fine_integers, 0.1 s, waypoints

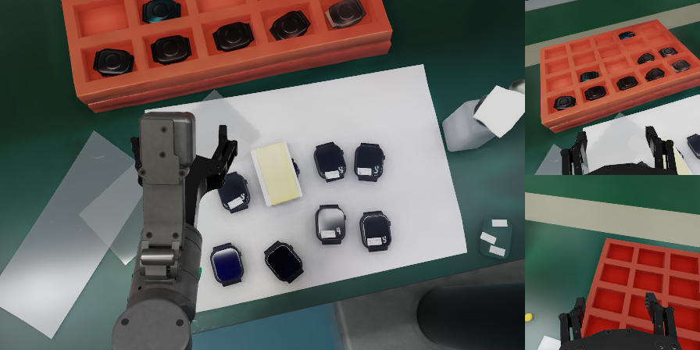R 469 -319 211, 78 25 -58, 29 -96 -2, 72. L 306 445 195, 85 -18 -50, -23 -97 -3, 72. Camera 120 403 768, 21 -5 -98, -20 -98 1
46936,-31939,21104,-26384,-3743,-13530,7240,30594,44541,19523,26288,-3300,15193,7240

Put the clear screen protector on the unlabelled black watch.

46936,-31939,21104,-26384,-3743,-13530,7240,34714,44705,17523,26470,-609,16495,7240
